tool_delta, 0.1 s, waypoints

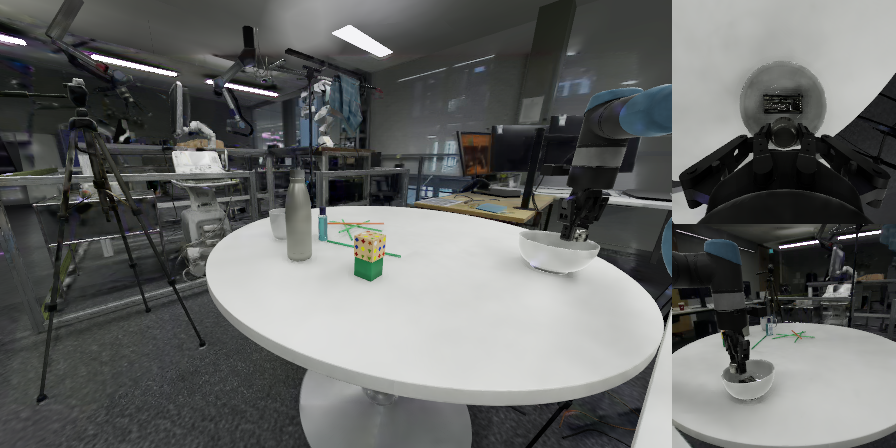R 574 164 545, 0 100 1, 95 0 30, 42. Camera 270, 0 26 97, 100 -1 0

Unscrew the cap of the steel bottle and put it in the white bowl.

R499499523500499499460
